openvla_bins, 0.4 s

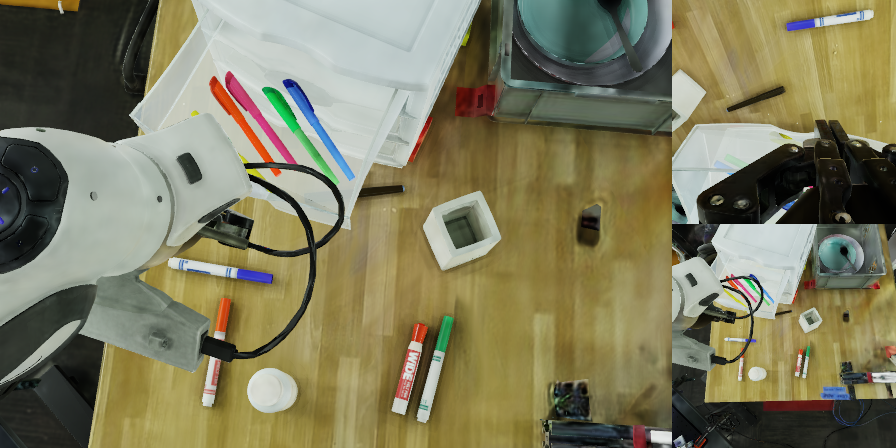R -122 -9 687, 13 1 99, -94 -30 13, 0. Camera 955, 0 -24 -97

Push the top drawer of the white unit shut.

132 129 138 146 130 146 0
